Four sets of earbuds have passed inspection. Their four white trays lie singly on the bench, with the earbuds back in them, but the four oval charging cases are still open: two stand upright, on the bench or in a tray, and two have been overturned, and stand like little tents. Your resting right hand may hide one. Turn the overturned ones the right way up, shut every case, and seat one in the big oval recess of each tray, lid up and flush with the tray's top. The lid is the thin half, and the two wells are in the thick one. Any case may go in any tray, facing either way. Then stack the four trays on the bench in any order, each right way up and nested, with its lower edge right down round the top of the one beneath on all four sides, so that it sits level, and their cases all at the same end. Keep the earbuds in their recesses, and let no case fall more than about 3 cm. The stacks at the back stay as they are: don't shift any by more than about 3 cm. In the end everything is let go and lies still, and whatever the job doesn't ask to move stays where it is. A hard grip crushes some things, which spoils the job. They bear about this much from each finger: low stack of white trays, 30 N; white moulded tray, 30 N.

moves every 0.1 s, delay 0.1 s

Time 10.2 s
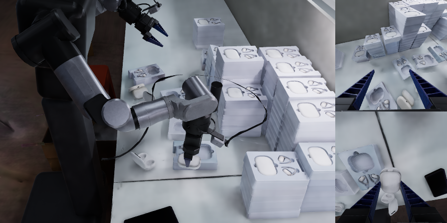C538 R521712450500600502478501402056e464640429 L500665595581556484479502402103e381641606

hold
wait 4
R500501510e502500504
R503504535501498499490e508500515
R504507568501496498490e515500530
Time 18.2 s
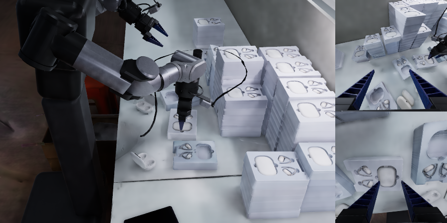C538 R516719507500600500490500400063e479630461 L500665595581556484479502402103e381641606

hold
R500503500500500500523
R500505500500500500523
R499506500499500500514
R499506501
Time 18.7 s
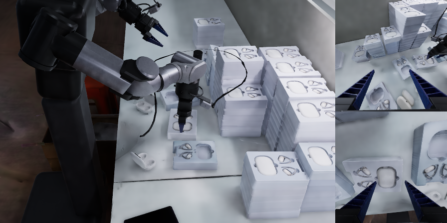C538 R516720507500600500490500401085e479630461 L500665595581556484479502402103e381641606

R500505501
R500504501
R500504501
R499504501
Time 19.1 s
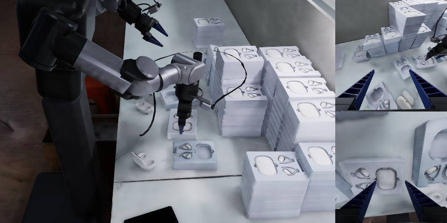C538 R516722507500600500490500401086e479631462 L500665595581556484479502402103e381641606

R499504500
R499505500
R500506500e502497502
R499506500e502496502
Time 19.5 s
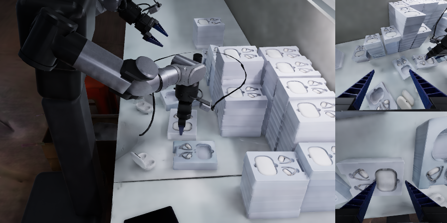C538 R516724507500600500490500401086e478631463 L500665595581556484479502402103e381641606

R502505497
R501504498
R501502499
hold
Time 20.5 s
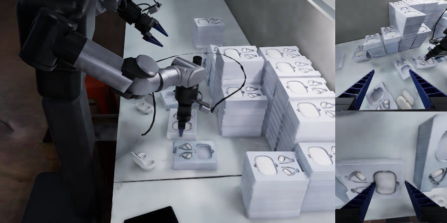C538 R516726507500600500490500400082e479631463 L500665595581556484479502402103e381641606

R501500500500500500486
R500499500500500500486
R500499500500500500486
R500500500500500500493
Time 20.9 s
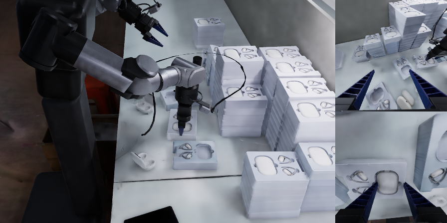C538 R516726507500600500490500400071e479631463 L500665595581556484479502402103e381641606

R500500499500500500493
R500493500500500500493
R500486500
R500481504501492500490
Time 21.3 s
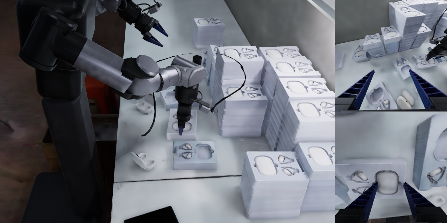C538 R516724506500600500490500400071e479630462 L500665595581556484479502402103e381641606

R499478508501484499490
R498477509501481499490
R497478508501480499490
R497479507501481498490
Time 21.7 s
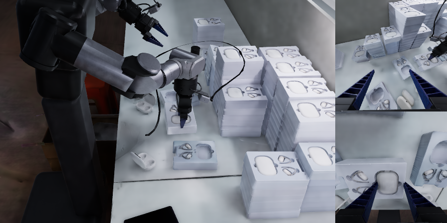C538 R515716509500600501512501401071e481627460 L500665595581556484479502402103e381641606

R497479508501481498490
R498487505500488499490
R500495502500496500490
hold
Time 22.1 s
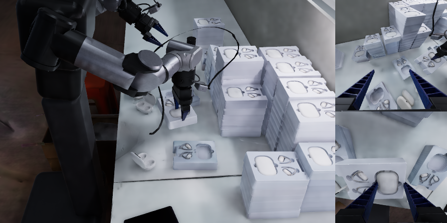C538 R514709511502600503531502405071e483624458 L500665595581556484479502402103e381641606

hold
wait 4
R500500501e500500501
R499501502500496499490e500499502
R498502504500491499490e501499502
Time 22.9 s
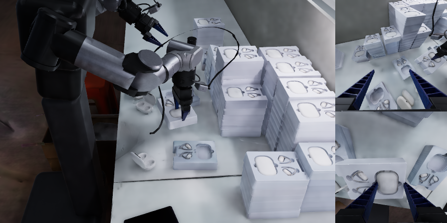C538 R514709511502600502533502406071e483624459 L500665595581556484479502402103e381641606

R498503505500486499490e501498503
R497503507500483499490e501497504
R496504508501480499490e501497504
R496505509501477499490e501496504
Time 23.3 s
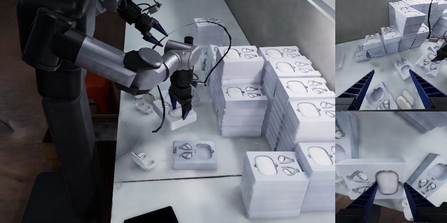C538 R513710513502600503552501415071e483623460 L500665595581556484479502402103e381641606

R495506508500474498490e502496506
R494507509500472498490e502496506
R493507508500471499490e502495506
R494507507499470499490e502495507
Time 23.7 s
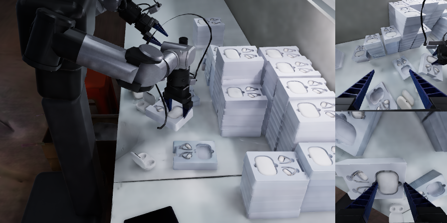C538 R511713516503600505581501441071e484622462 L500665595581556484479502402103e381641606

R494508506499469499490e502495507
R494509506499469499490e501495506
R495509503499470498490e502495505
R494508502499471499490e502494505
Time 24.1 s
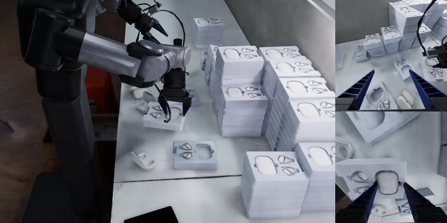C538 R509716519502600505599499483071e484619465 L500665595581556484479502402103e381641606

R494508501498471500490e501495505
R496508500498473499490e501495506
R496508500498475499490e501495505
R496507498498477500490e501496504
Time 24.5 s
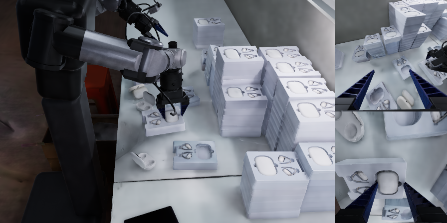C538 R507719519501600503597498524071e485617467 L500665595581556484479502402103e381641606

R496506499499480500490e501496503
R498505498499483500490e501496502
R498504498499486500490e501497503
R499503499499490500490e500498502
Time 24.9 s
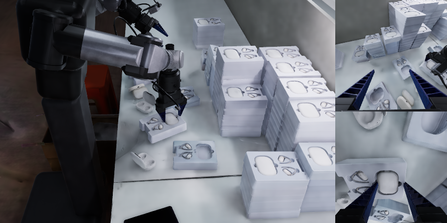C538 R505722518500600501586499550071e485616468 L500665595581556484479502402103e381641606

R499502500499494500490e500500502
Re500500501
hold
hold
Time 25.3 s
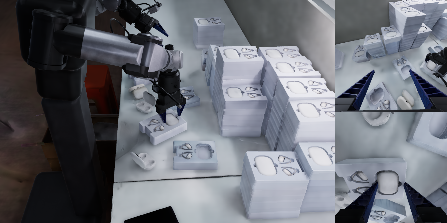C538 R505722518500600500583500556071e485616469 L500665595581556484479502402103e381641606

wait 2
R500502500
R500504500
R499506500
R499507500
R499507500
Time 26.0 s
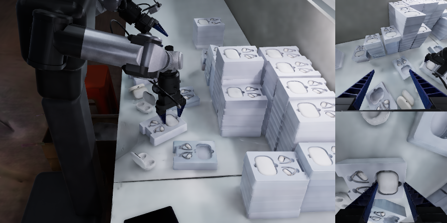C538 R505724518500600500582500557071e485616469 L500665595581556484479502402103e381641606

R499506500
R499506499
R499505500
R499503500
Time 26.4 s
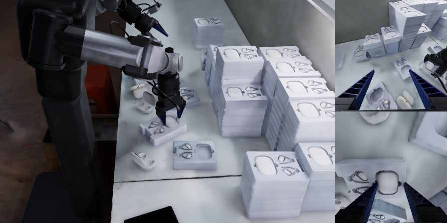C538 R505726518500600500582500557071e484618470 L500665595581556484479502402103e381641606

R500500500
hold
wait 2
R500500500500500500514
R500500500500500500508
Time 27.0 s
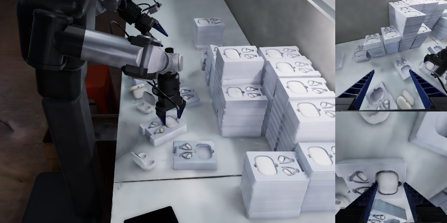C538 R505726518500600500582500557072e484618470 L500665595581556484479502402103e381641606

hold
hold
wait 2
R500496500
R500491500
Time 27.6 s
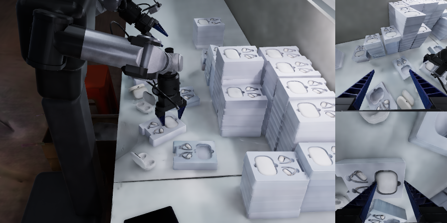C538 R505726518500600500582500557079e485617470 L500665595581556484479502402103e381641606

R501476500
R500464500
R501475502
R500492502
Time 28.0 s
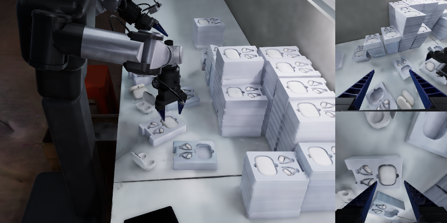C538 R505716518501600500583500556079e487612467 L500665595581556484479502402103e381641606

hold
hold
R504501490500504500500e501499494
R515504465500513501500e504495478
R528507433499524501500e505490459
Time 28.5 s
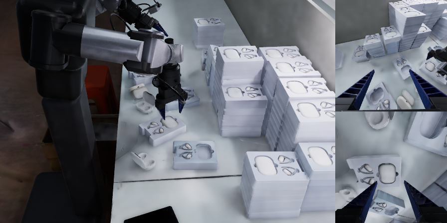C538 R507715516500600501585500553079e487610464 L500665595581556484479502402103e381641606

R531508411498532500500e503486447
R525506407499534500500e499484445
R516504418500529500500e495486452
R508502446500519500500e495491468
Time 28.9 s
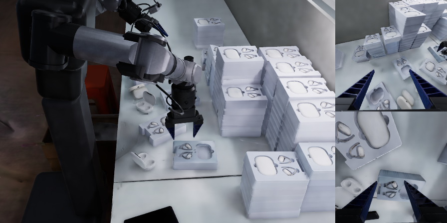C538 R518718482500600500599500512079e488605446 L500665595581556484479502402103e381641606

R501501478500508500500e498497487
R499501497
hold
hold
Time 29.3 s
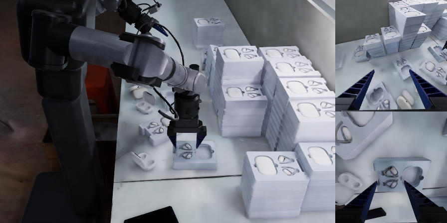C538 R519718473500600500600500500079e487603439 L500665595581556484479502402103e381641606

hold
R500502498
R499504497
R498505496
R499503497e496512492
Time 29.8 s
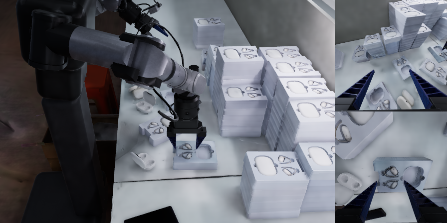C538 R519719472500600500600500500079e487604438 L500665595581556484479502402103e381641606

R500503498e495514492
R499504501
R500505500
R500503501
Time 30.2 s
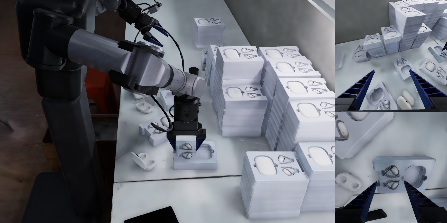C538 R518720471500600500600500499079e486607436 L500665595581556484479502402103e381641606

R500503501
R501503501
R500504501e497509498
R500504501e497510498
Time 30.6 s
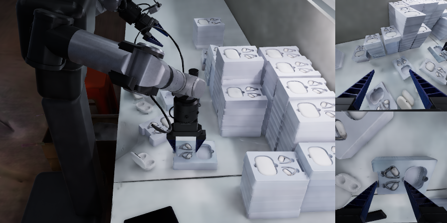C538 R518721471500600500600500500079e486608437 L500665595581556484479502402103e381641606

R499505501
R500505500
R500506501
R501506501
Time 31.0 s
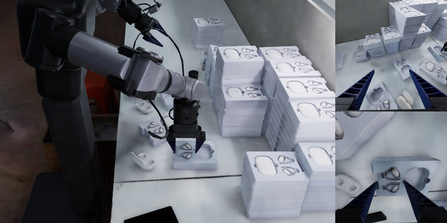C538 R518723471500600500600500499079e485611436 L500665595581556484479502402103e381641606

R500505500
R500502500
hold
hold
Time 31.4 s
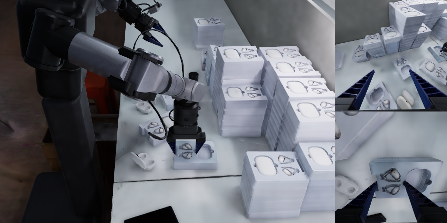C538 R518725472500600500600500499079e485612437 L500665595581556484479502402103e381641606

hold
R500501500500500500493
R500501500500500500493
R500500500500500500486
R500500500500500500486
R500500500500500500486
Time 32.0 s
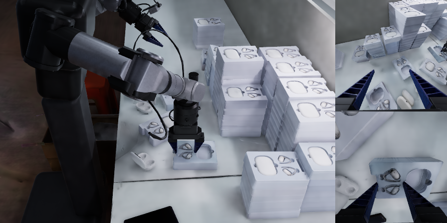C538 R518725472500600500600500499067e485612437 L500665595581556484479502402103e381641606

R500500500500500500486
R500500500500500500493
R500500500500500500493
R500493500500500500493
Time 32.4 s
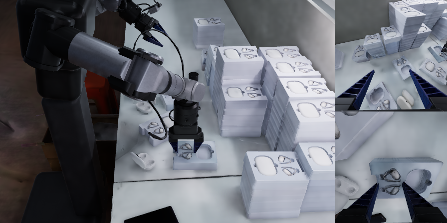C538 R518725472500600500600500499064e485612437 L500665595581556484479502402103e381641606

R500486500
R497481508500496501490
R492481517501492501490
R489481522502491501490
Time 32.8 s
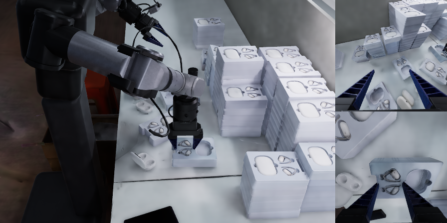C538 R517720473499600500600501504064e485609436 L500665595581556484479502402103e381641606

R489481520502491501490
R495488512501495501490
R500495504
hold
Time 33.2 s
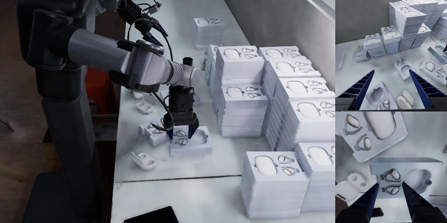C538 R513715480497600502599502513064e486606437 L500665595581556484479502402103e381641606

hold
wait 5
R488498516501491501490e502500505
R461494549503472503490e505501519
R436490571505458505490e507502530
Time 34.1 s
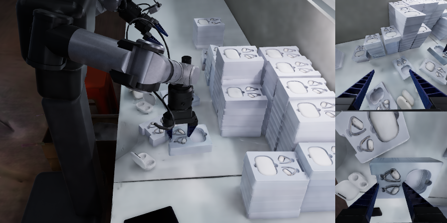C538 R510714484496600502597503524064e487606439 L500665595581556484479502402103e381641606

R443490557504464504490e505501526
R473495523502484501490e502500512
R495499503500497500490
hold
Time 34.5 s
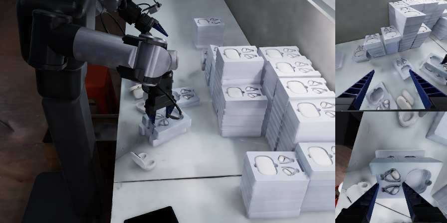C538 R493711502491600504581505558064e488606447 L500665595581556484479502402103e381641606

hold
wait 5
R499501502
R498502503
R497503504
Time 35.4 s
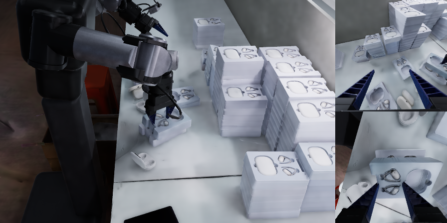C538 R493711502491600504581505558064e488606447 L500665595581556484479502402103e381641606

R497503504
R497503504
R497504504
R497504504501501500490
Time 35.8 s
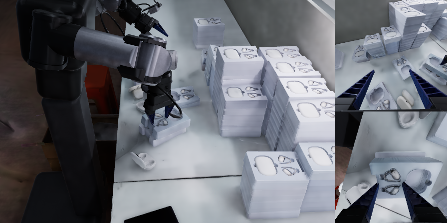C538 R492712504491600503581505558064e488607449 L500665595581556484479502402103e381641606

R496504504
R497503503
R497504503
R497505503
